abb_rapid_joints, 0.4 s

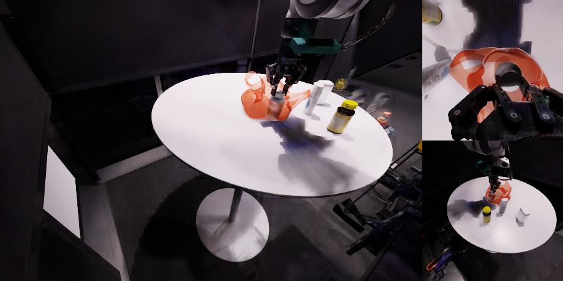R joints -2 33 2 -105 3 136 21, 646 -4 98, 0 2 -100, 38 92 2, 40. Camera 294 520 332, 65 -44 -62, -54 -84 3
MoveAbsJ [-2.4,33.0,2.1,-105.2,2.5,136.1,21.0], vmax, fine, tool0;
g_MoveTo 39.8;

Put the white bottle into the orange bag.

MoveAbsJ [-1.4,33.0,0.9,-105.1,1.3,135.9,23.3], vmax, fine, tool0;
g_MoveTo 60.5;
